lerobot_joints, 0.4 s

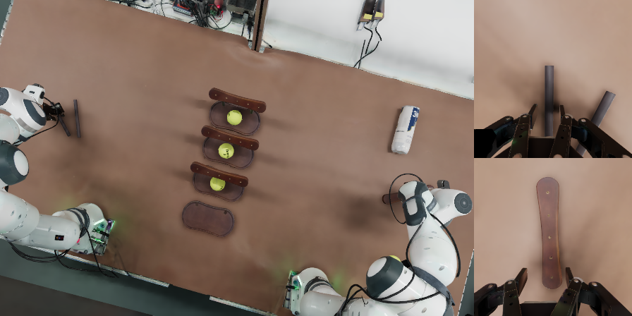R joints -8 22 -23 -125 16 145 22, 484 -807 75, -1 1 -100, -89 -46 0, 62. L joints 7 23 23 -137 -26 157 7, 402 802 17, -1 -1 -100, 72 -70 0, 37. Camera 367 -64 1436, 6 1 -100, 28 -96 1
{"right_j1.pos": -7.5, "right_j2.pos": 22.1, "right_j3.pos": -23.0, "right_j4.pos": -124.8, "right_j5.pos": 16.0, "right_j6.pos": 144.7, "right_j7.pos": 22.1, "right_grip.pos": 73, "left_j1.pos": 6.7, "left_j2.pos": 22.6, "left_j3.pos": 23.3, "left_j4.pos": -136.9, "left_j5.pos": -26.5, "left_j6.pos": 157.2, "left_j7.pos": 6.6, "left_grip.pos": 43}

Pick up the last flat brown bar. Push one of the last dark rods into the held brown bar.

{"right_j1.pos": -8.2, "right_j2.pos": 23.9, "right_j3.pos": -22.1, "right_j4.pos": -125.1, "right_j5.pos": 17.3, "right_j6.pos": 146.9, "right_j7.pos": 20.9, "right_grip.pos": 73, "left_j1.pos": 6.6, "left_j2.pos": 22.6, "left_j3.pos": 23.4, "left_j4.pos": -136.9, "left_j5.pos": -26.5, "left_j6.pos": 157.1, "left_j7.pos": 6.6, "left_grip.pos": 43}
